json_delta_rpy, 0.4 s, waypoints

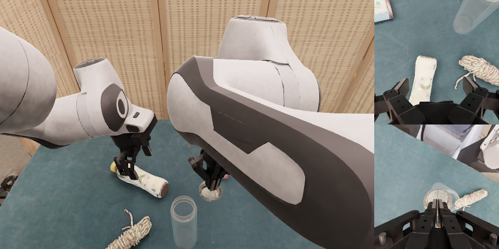R 269 -14 303, -12 14 -98, -40 90 18, 2. L 411 180 174, -8 -21 -97, -96 27 2, 85. Camera -37 23 750, 73 4 -68, 3 -100 -2

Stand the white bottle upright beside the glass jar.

{"right": {"position": {"x": 2.5, "y": 51.1, "z": -48.6}, "rotation": {"roll": 2.8, "pitch": 3.8, "yaw": 0.7}, "grip": 0.00}, "left": {"position": {"x": 59.5, "y": 48.0, "z": -78.8}, "rotation": {"roll": -6.6, "pitch": 1.1, "yaw": -11.0}}}
